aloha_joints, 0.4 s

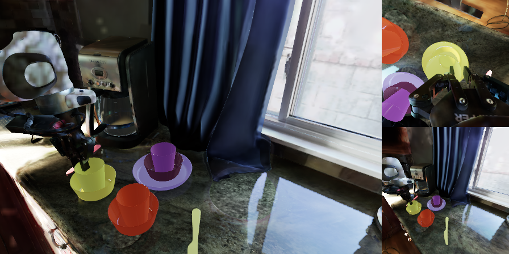R joints 6 -9 19 -148 -7 139 10, 401 160 79, 4 -12 -99, -34 93 -13, 27. Camera 193 -407 481, 68 57 -47, 64 -76 1
[0.106, -0.165, 0.331, -2.579, -0.128, 2.420, 0.178, 0.30]

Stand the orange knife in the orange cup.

[0.118, -0.214, 0.333, -2.547, -0.095, 2.344, 0.159, 0.30]
